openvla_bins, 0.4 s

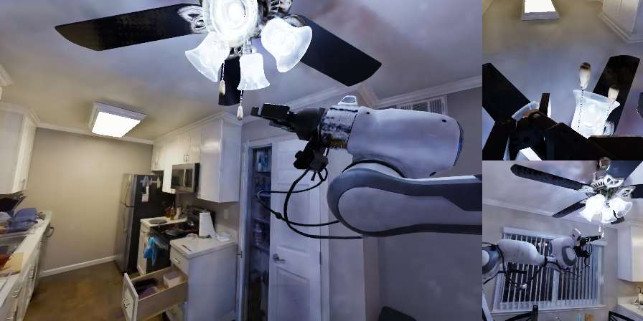R 55 -116 464, -74 -27 62, -61 -11 -78, 87. Camera 898, 4 -99 11

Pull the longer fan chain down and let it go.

done
